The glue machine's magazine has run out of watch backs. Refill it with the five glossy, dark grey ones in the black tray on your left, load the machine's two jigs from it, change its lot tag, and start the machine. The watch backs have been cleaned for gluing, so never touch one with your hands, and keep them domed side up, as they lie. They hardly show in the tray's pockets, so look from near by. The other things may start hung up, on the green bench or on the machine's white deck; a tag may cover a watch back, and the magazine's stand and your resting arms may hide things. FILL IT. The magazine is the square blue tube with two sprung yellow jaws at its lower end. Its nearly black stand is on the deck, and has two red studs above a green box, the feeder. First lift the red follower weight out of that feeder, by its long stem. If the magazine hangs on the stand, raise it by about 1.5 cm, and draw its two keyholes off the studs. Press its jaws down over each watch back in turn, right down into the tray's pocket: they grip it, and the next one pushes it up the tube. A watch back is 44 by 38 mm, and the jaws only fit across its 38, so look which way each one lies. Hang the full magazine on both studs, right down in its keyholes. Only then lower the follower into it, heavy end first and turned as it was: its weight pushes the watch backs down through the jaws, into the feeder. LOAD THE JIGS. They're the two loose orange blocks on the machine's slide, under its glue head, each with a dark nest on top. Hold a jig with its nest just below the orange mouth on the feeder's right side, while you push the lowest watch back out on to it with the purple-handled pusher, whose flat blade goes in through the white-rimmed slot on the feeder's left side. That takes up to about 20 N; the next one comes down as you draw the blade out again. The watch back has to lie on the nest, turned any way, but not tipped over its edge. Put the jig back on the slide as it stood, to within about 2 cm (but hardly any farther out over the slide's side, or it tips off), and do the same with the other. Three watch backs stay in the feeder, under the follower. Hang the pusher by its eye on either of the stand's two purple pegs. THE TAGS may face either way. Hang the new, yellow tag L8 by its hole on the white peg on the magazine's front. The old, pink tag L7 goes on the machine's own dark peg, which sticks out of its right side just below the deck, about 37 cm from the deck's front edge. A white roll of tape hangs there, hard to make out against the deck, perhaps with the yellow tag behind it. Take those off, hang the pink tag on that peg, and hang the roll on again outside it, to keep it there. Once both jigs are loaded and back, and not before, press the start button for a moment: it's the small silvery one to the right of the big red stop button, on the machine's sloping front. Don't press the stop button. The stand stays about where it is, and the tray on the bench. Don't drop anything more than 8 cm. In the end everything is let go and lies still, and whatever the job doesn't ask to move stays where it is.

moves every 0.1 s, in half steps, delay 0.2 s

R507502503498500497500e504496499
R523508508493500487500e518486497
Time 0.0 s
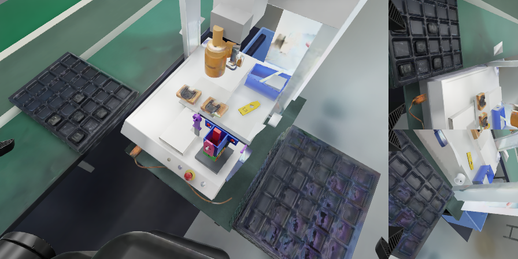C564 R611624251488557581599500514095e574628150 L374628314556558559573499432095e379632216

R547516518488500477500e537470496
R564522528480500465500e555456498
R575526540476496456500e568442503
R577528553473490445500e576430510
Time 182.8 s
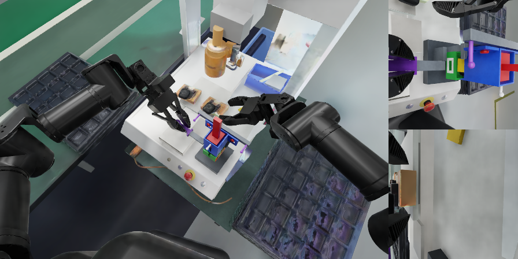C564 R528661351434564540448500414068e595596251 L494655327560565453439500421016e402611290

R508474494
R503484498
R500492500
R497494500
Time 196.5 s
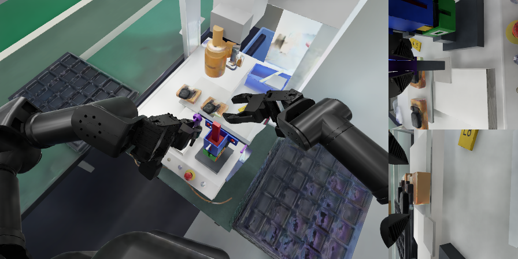C564 R530656349434563540448500414068e598593249 L502642323541575552421501561020e397605290

hold
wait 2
L497490492
L492482486
L488476487
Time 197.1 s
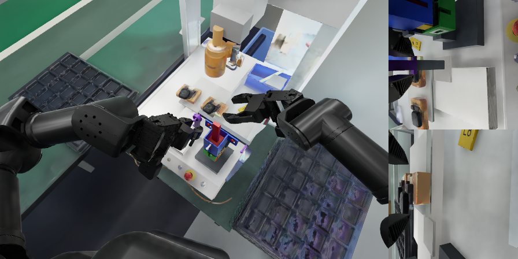C564 R530656349434563540448500414068e598593249 L502642323540575552421500561026e397605290

L487474489
L487474489
L487474489
L490476490
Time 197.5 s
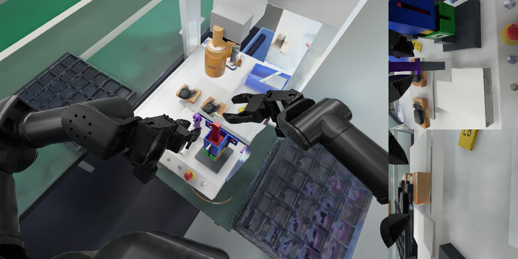C564 R530656349434563540448500414068e598593249 L500638320540575552421500561026e396603290

L495486496
L498494501
hold
hold
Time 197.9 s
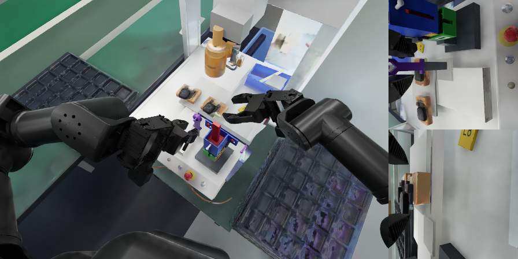C564 R530656349434563540448500414068e598593249 L498635318540575552421500561026e394601289

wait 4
R500498503498502501500e500498500
R499494508500510503500e501490502
R499490516500520503500e503482500
R502492516497528502500e506476501
R512494516495534503500e506470501
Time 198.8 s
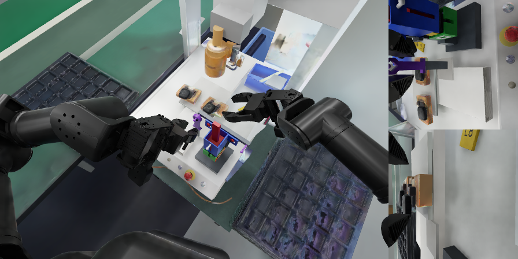C564 R530655351435563543444499417068e598592249 L498635318540575552421500561026e394601289

R523500511491538501500e506466498
R535510504488540497500e506464498
R541514495487540495500e506464498
R547518486485538493500e507468495
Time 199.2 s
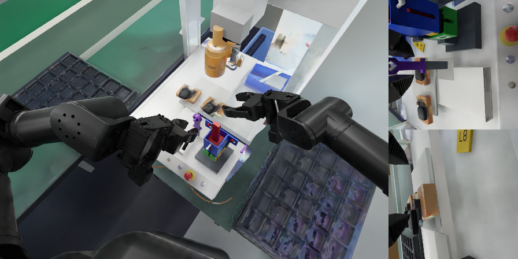C564 R533654354447564556424494435068e599586249 L498635318540575552421500561026e394601289

R545520480484532492500e507472495
R537516479487524492500e505478497
R524510485492514496500e503486498
R510506493496506498500e503496498
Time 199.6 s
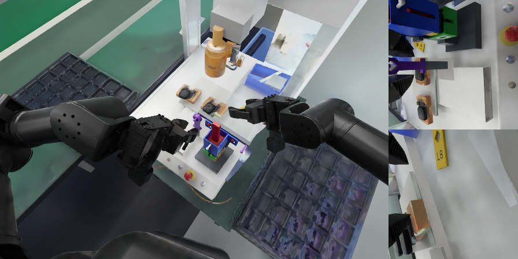C564 R542657352466572560410492458068e600580249 L498635318540575552421500561026e394601289

R503502498
hold
hold
hold
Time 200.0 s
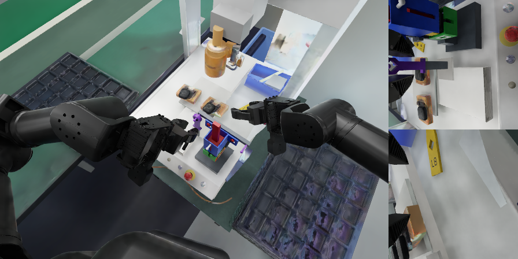C564 R544658351470574560408493462068e600579249 L498635318540575552421500561026e394601289

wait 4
R501500504501502502500e500502500
R500496517502510503500e495502506
R503494535502524506500e486502515
R505492548500534507500e476502525
R512494555499542506500e470504531
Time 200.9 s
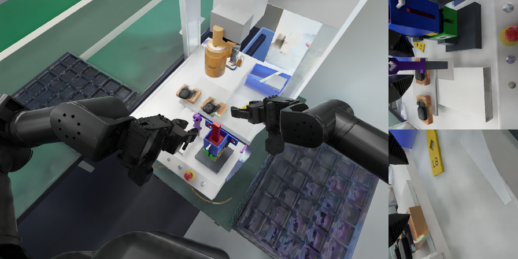C564 R544657353472573562406491468068e599579250 L498635318540575552421500561026e394601289

R522498558497552507500e464504533
R529504551491558509500e460506536
R538512537486562505500e457506536
R540516521481566504500e454506535
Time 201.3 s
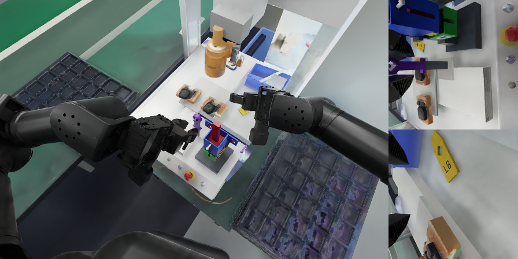C564 R546656363490573567401485501068e593580256 L498635318540575552421500561026e394601289

R537524500476566505500e453506534
R533528484475562503500e455506530
R527528469472556503500e459506525
R514526458472548503500e461504521
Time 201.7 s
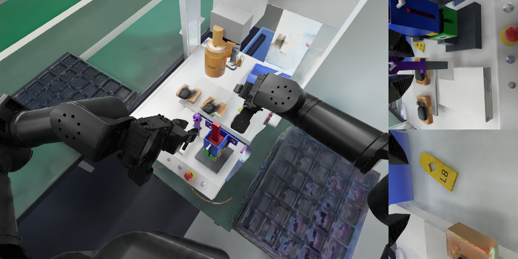C564 R554660365516583553414486549068e584581262 L498635318540575552421500561026e394601289

R510520459474540501500e467504516
R503514466480530500500e473504514
R502506482488518501500e483502507
R501502494496506501500e494500502
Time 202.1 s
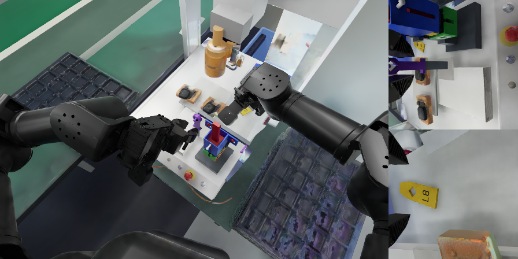C564 R556665356529592528435497576068e577582266 L498635318540575552421500561026e394601289

R506500501
hold
hold
hold
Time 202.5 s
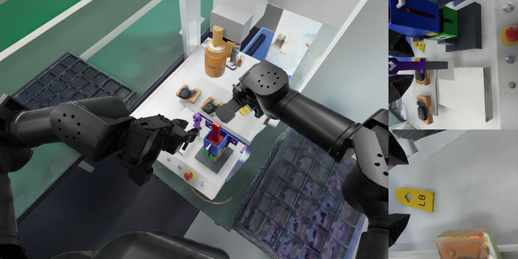C564 R556665355529593523439499579068e575582267 L498635318540575552421500561026e394601289

R499510508502502499483
R494518516502502499483
R491522519502502499486
R494520519502502499494
R494518516
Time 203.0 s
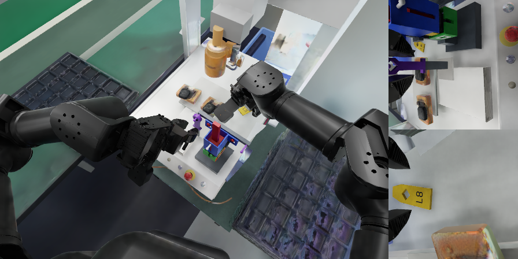C564 R555668356530593523440499580055e572584268 L498635318540575552421500561026e394601289

R498516511502502499500
R500516507
R501516504
R501516502e500520497
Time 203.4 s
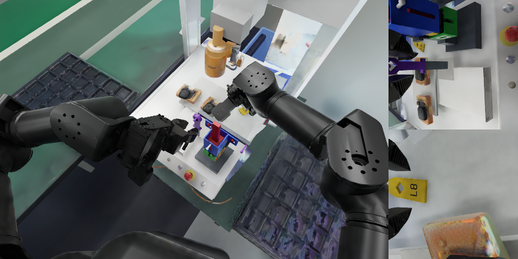C564 R554671359531592523441499581052e568587270 L498635318540575552421500561026e394601289

R501512502e502518496
R499512498
R501502502501500502471
R501500502501500502471
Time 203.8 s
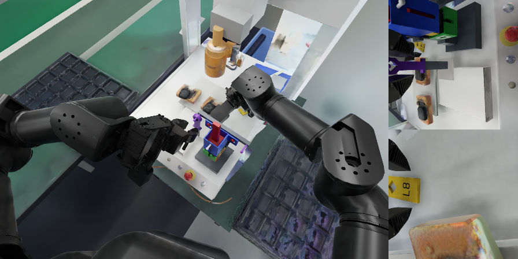C564 R554674359531592523441499581052e567590270 L498635318540575552421500561026e394601289

R500502500500500500477
R498506497500500500490
R498506497500500500490
R498506497498500501490
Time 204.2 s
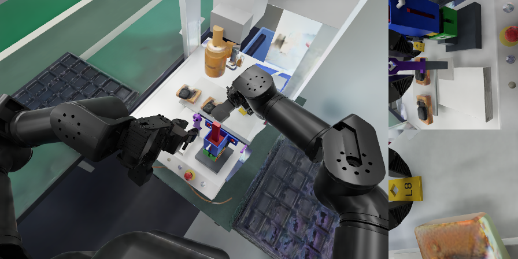C564 R554674360531592524441498581033e567590270 L498635318540575552421500561026e394601289

R503496490
R507486485
R511478485
R510470490
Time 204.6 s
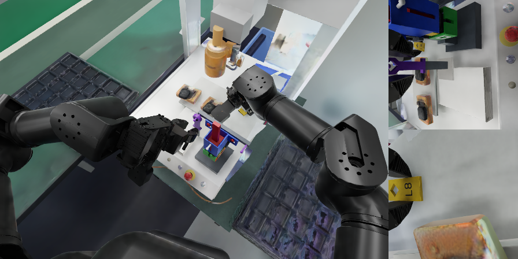C564 R554674359531592524441499581033e568590269 L498635318540575552421500561026e394601289

R509468491
R509468491
R504478495
R501488502
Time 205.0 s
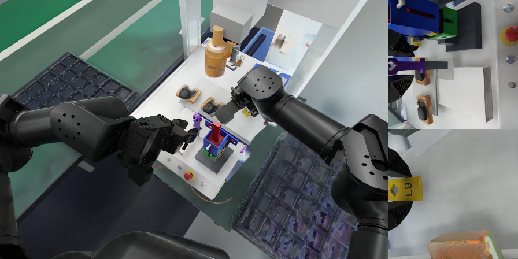C564 R557669355531592523441499581033e574587267 L498635318540575552421500561026e394601289

R498494501
R500494503
R500494503
R501494504
